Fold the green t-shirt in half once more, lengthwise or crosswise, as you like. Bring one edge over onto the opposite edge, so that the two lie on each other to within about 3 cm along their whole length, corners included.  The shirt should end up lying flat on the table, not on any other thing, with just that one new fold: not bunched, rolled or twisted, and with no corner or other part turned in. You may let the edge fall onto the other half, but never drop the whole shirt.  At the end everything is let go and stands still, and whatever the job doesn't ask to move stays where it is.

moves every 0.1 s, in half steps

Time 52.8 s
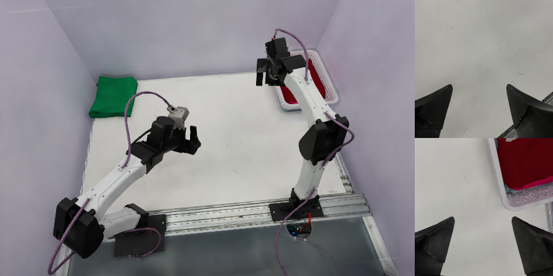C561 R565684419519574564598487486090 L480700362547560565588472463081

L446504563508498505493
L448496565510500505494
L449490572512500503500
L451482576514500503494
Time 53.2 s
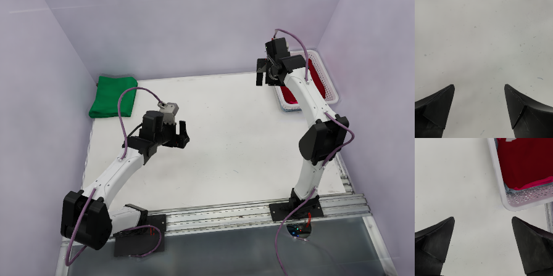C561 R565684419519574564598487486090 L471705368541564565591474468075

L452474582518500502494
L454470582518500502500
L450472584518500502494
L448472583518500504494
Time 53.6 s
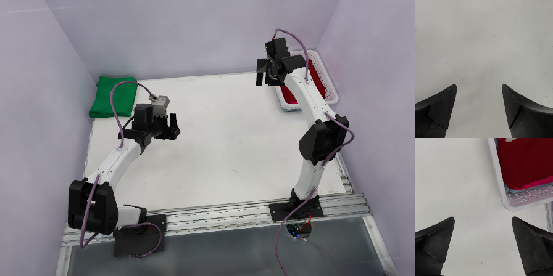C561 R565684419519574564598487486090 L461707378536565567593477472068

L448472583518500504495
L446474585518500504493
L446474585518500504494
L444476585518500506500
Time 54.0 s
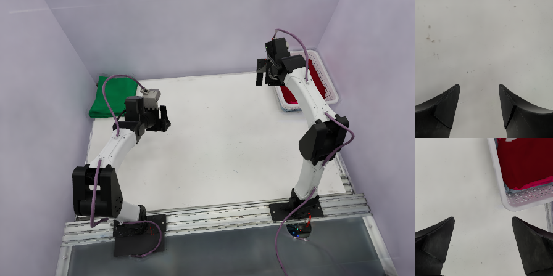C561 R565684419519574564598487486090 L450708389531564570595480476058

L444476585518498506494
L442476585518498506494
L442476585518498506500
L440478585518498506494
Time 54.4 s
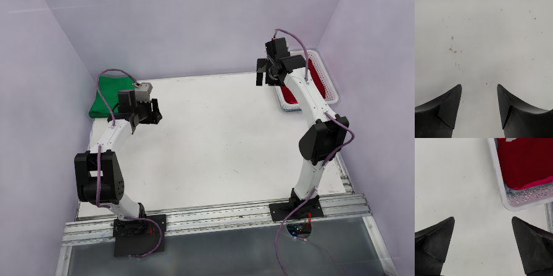C561 R565684419519574564598487486090 L440710399526564572596483480052

L440478587515498507494
L440478585515498507500
L438478587515496507494
L436482582515496507494
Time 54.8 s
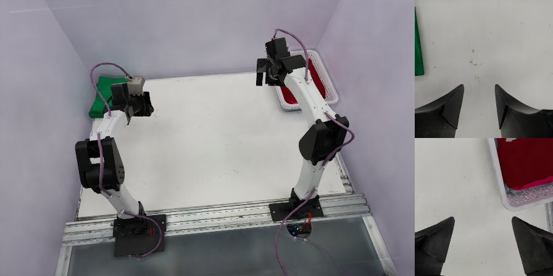C561 R565684419519574564598487486090 L430711409521564574598486484044

L436484580515496507495
L434486582515494507500
L432484584515494509500
L432484584515494509500
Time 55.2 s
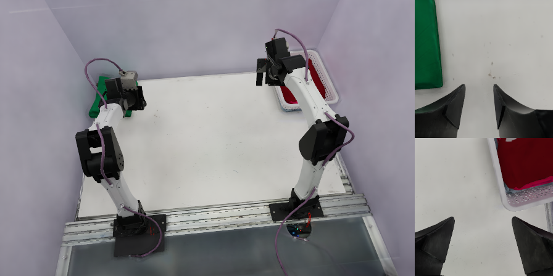C561 R565684419519574564598487486090 L421714419517563576599489488041

L430486584515492511500
L428488580513490511500
L431490574513488511500
L446488557511492511500
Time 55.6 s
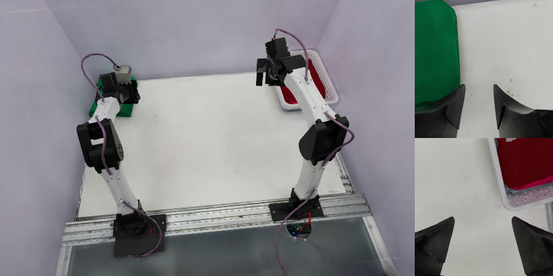C561 R565684419519574564598487486090 L412716429511561578599492492041

L451488548509492511500
L458486544511492511500
L457484546511492511500
L460488540509492509500
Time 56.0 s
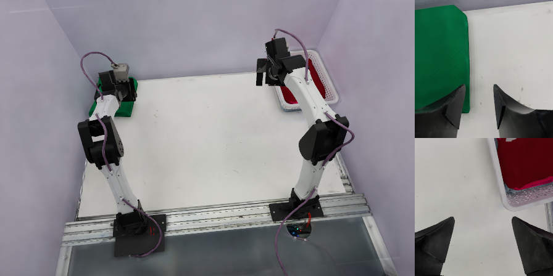C561 R565684419519574564598487486090 L407717434506561579600495496041

L462486537509492509500
L467484533509492507500
L469482529509494507500
L471480531509494507500
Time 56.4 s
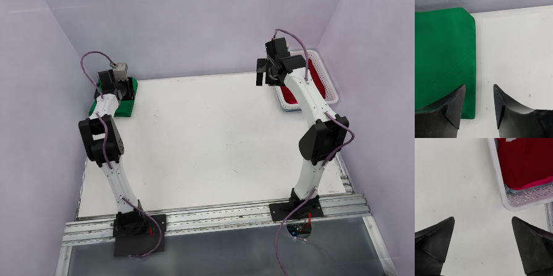C561 R565684419519574564598487486090 L404718437503561579600497498041

L471480531509494507500
L471482529509494507500
L478482524509496507500
L480482518508498505500
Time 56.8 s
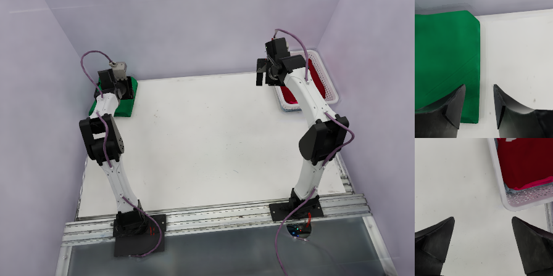C561 R565684419519574564598487486090 L403719438501560580600498500041

L484478519510498505500
L484476519510498505500
L484476519510498505500
L486476519510498505500
L486478517508498505500
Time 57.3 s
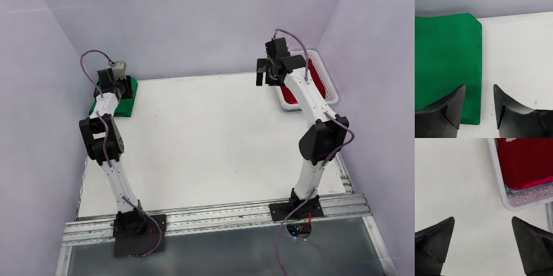C561 R565684419519574564598487486090 L402718439500559581600499501041

L491484511506500503500
L495492506
hold
hold
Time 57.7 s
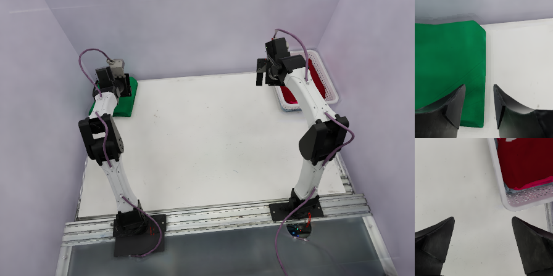C561 R565684419519574564598487486090 L400716441499557582600500501041

L502504500
hold
hold
hold
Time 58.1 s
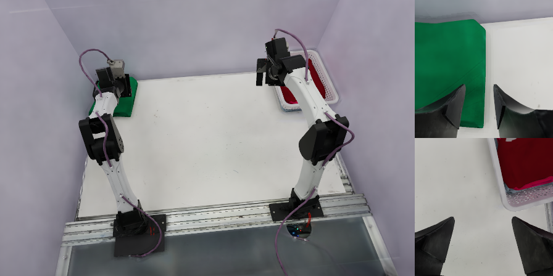C561 R565684419519574564598487486090 L400717441499558582600500501041

L502496500
L502496500
L504498498
L504500498
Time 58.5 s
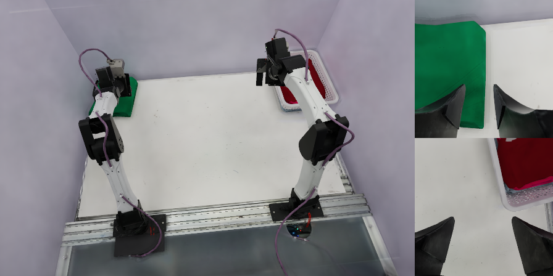C561 R565684419519574564598487486090 L400716441499557582600500501041

L502502496
L502502496
L505508515
L507516531
L510540545500504500500
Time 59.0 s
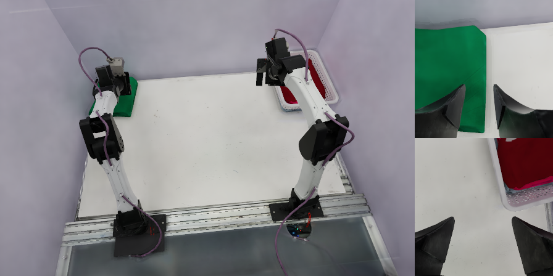C561 R565684419519574564598487486090 L399716444499556583600500501041

L512562541
L513566527494504499500
L516556520498506500500
L517534516502506500500
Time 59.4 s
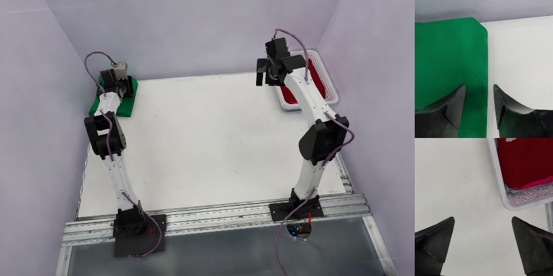C561 R565684419519574564598487486090 L399727447501559580600499500041

L515520513506506501500
L513520513506504503500
L513528509
L514538503
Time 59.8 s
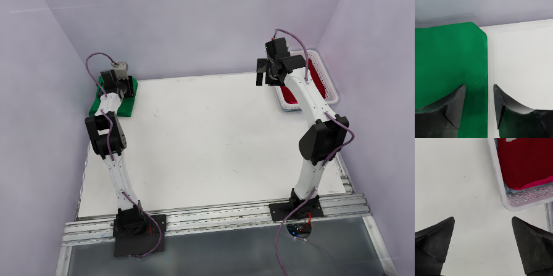C561 R565684419519574564598487486090 L399728449501557582600500499041

L514538499
L514538497
L516538498
L514542497
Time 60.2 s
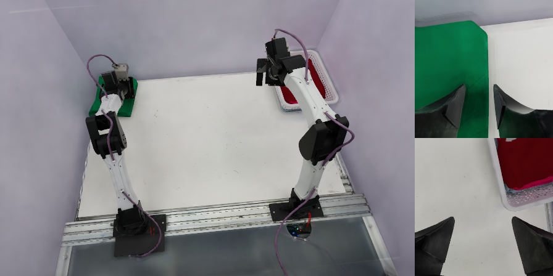C561 R565684419519574564598487486090 L399730449501556583600500499041

L516538496
L516534496
L516528496
L516522496
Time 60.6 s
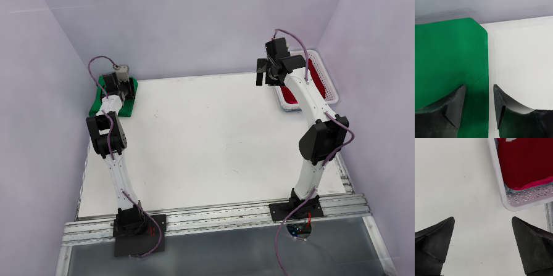C561 R565684419519574564598487486090 L399731449501556583600500499041

L516524496
L515524495
L515522495
L511518495
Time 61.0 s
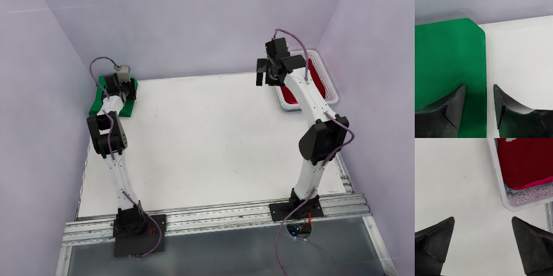C561 R565684419519574564598487486090 L400732450501556583600501498041

L507518493
L505516492
L503514492
L503514492
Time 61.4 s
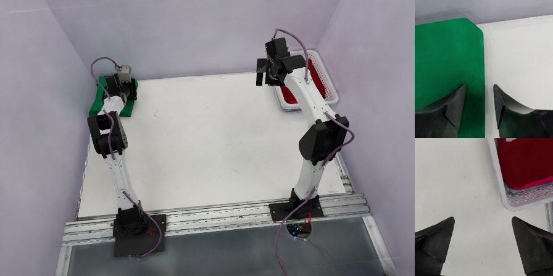C561 R565684419519574564598487486090 L401733450501556583600501498041

L501514492
L501512492
L501512494
L501512494
L501512494
L501510494
L501510494
L501510494
L501510494
L501508494
L500508496
L500506496
L500506496
L498506498
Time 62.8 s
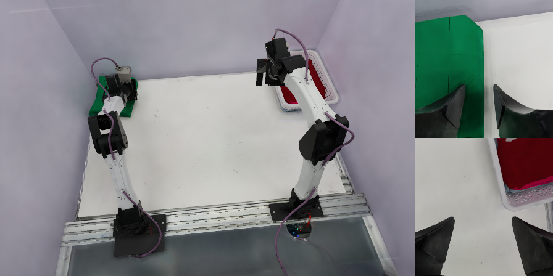C561 R565684419519574564598487486090 L401733449502556583600501497041

L498504498
L498504498
hold
hold
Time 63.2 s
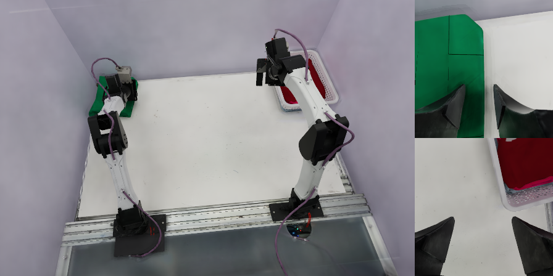C561 R565684419519574564598487486090 L401734449502557582600501497041

L498502500500500500460
L498502500500502500460
L502502500500502498472
L500502498500502498491
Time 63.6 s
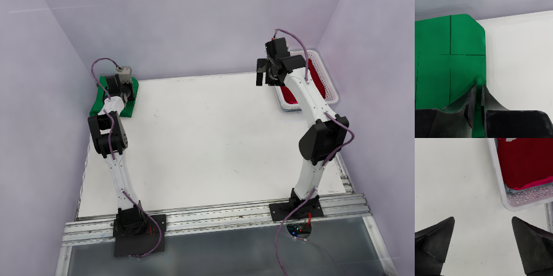C561 R565684419519574564598487486090 L401734449502557582600500497009

L498498500500500500491
L498498500500500500491
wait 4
L519492486
L539486472
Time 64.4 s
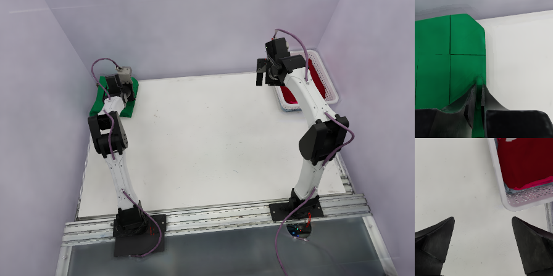C561 R565684419519574564598487486090 L401734449502556583600501497009

L564482462
L588474458
L590468466
L594454483
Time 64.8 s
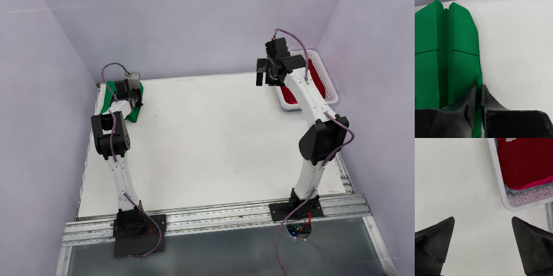C561 R565684419519574564598487486090 L412737441503561579600501496009

L593438495510496499491
L590432500512496497491
L598426505514498497491
L600420509516498498491
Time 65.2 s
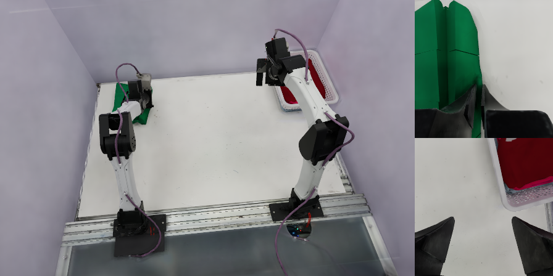C561 R565684419519574564598487486090 L425738439502564577600502496009

L593416511518498498491
L595404511518496496491
L593394513520496496491
L585388516520496496491
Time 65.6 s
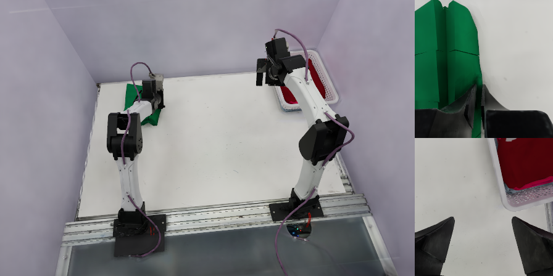C561 R565684419519574564598487486090 L439737437503566575600502495009

L568374522524496496491
L552360527526496496491
L529360533528494497491
L517364538531494495491
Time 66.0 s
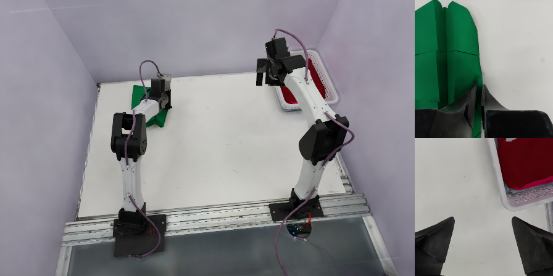C561 R565684419519574564598487486090 L446737434503569572600502494009

L506346541535496495491
L504348545535496495491
L504350545537496495491
L505352549539496496491
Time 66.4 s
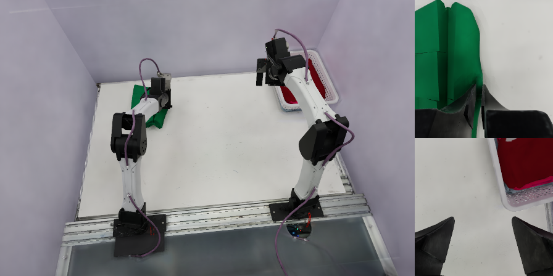C561 R565684419519574564598487486090 L447735433502571570600502495009

L505356551541496496491
L505356551541498496491
L505356553541498496491
L505362551541498496491
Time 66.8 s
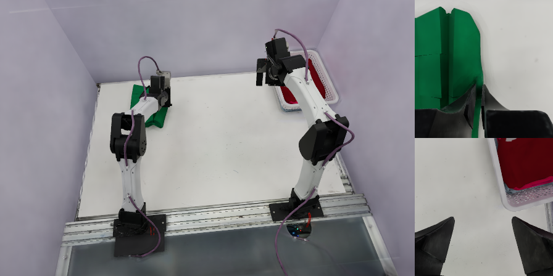C561 R565684419519574564598487486090 L447730435502568573600501496009

L502362544536498497491
L477364534528498497491
L453368526520500498491
L430396518510500499491
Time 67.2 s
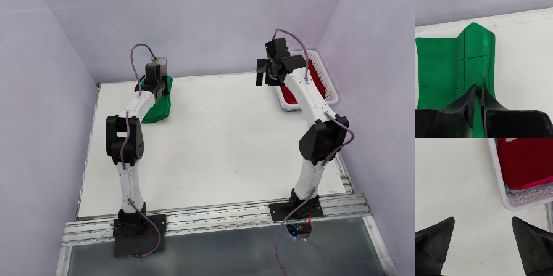C561 R565684419519574564598487486090 L446713439502559581600501497009

L411422508
L413446502
L416470500
L420480500502508502491
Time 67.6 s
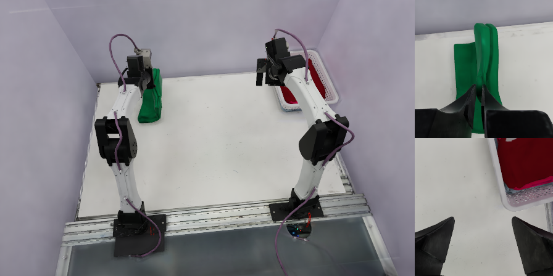C561 R565684419519574564598487486090 L431703440500559581600499500009

L421484505504508502491
L413492506504508502491
L411496510506508503491
L416502514506510503491
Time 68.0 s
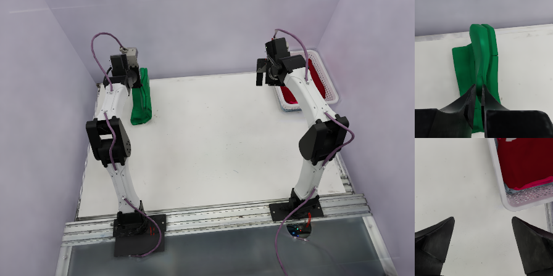C561 R565684419519574564598487486090 L417701440500558581600499501009

L418524514504510500491
L420544517502510500491
L426564519500510498491
L432588520499510490491
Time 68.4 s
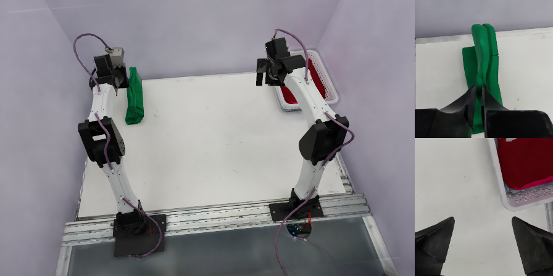C561 R565684419519574564598487486090 L405701439500558582600498501009

L436598520500510482491
L442594521502510478491
L446590523505510470491
L454582522507508467491
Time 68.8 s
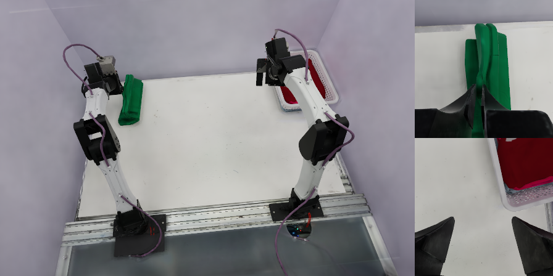C561 R565684419519574564598487486090 L395713440507560580599487501009

L462572523507508467491
L476556518507508472491
L484552517507508472491
L493554515505508472491
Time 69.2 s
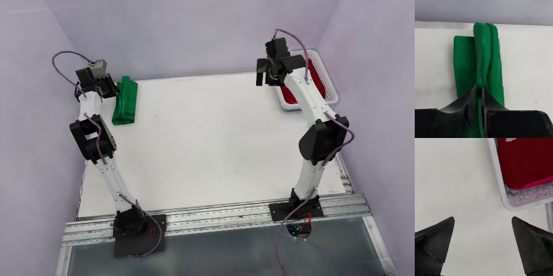C561 R565684419519574564598487486090 L390717441514557581597475501009

L491558513503508470491
L489562511503506472491
L487562507500506474491
L490562503498506474491
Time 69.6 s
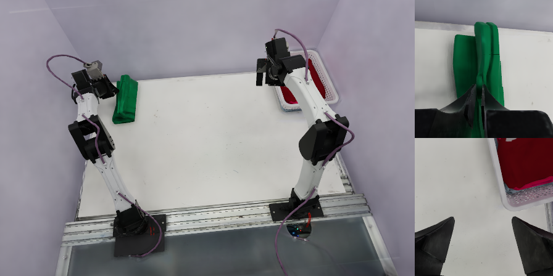C561 R565684419519574564598487486090 L388719442520553582594465500009

L494564503498506474491
L496566502496506474491
L498566498496506476491
L502562498496506482491
